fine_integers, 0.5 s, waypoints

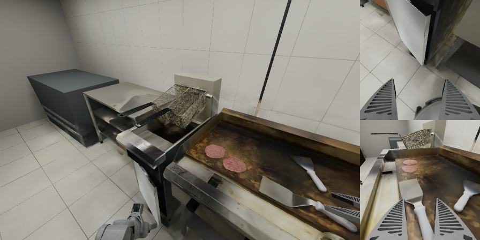R 365 -549 94, 72 48 -51, 56 -83 0, 74. L 428 218 -224, 47 -1 -88, -1 -100 0, 119. Base. Camera 47 25 637, 86 1 -50, 1 -100 0
36521,-54949,9405,-23928,-7268,-13695,7367,42763,21758,-22407,30444,-207,7650,11860,0,0,0

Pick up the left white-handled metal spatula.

37472,-53705,4386,-23470,-7005,-14136,7388,42760,21756,-22410,30444,-207,7648,11861,-7,4,0
